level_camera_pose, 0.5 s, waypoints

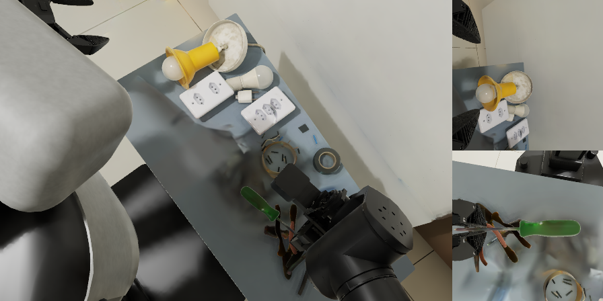R 150 864 87, -15 99 2, 67 9 74, 4. L -250 727 506, 73 59 33, 42 0 -91, 92. Camera 971, 0 95 30, 100 0 0
R537716272485599502567509574004 L437682377573559533542500409092

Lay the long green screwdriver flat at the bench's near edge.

R531719282486599496513506599000
